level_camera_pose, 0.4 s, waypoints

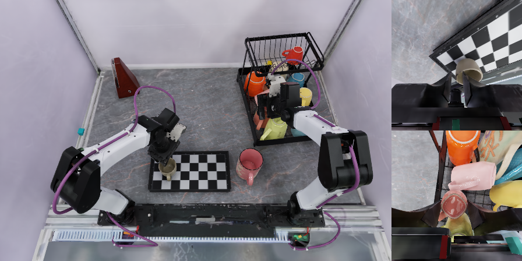R 270 836 578, -19 66 72, 97 1 25, 72. L -154 855 363, 8 99 12, 84 0 -54, 29. Camera 942, -3 87 50, 100 3 0
R567709395481566572597501525072 L462714341508599512584500446029

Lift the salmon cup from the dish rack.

R568709393481569570597501524031 L462704340510599510585497447030
